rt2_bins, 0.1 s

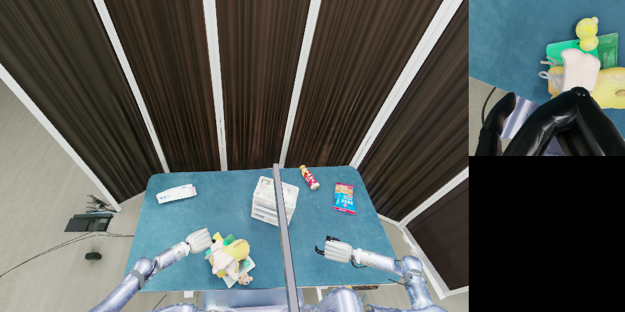R 286 -345 181, 34 -3 -94, 8 100 -1, 90, tips -21 76 132, -28 150 138, -33 83 83, -47 78 71, -63 78 62. L 314 225 207, 0 0 -100, 42 -91 0, 75, tips 17 81 127, 29 142 139, 35 82 82, 45 77 65, 61 80 55. Camera -57 69 1289, 63 -1 -78, -4 -100 -3

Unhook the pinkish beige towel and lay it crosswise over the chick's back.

0 128 128 128 128 128 128 5 128 128 128 128 128 128 128 128 128 128 128 128 128 128 128 129 133 129 129 128 128 33 128 128 128 128 128 128 128 128 128 128 128 128 128 128 128
